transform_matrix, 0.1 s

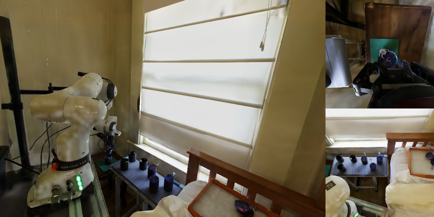R 269 554 -142, -13 -2 -99, -25 97 2, 61. Camera -13 -613 556, 59 78 -22, 81 -58 7
matrix: -0.960 -0.250 -0.129 0.269 -0.250 0.968 -0.017 0.554 0.129 0.016 -0.991 -0.142; gripper: 0.061

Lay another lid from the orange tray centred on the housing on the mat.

matrix: -0.961 -0.252 -0.111 0.270 -0.251 0.968 -0.027 0.556 0.114 0.002 -0.994 -0.173; gripper: 0.021
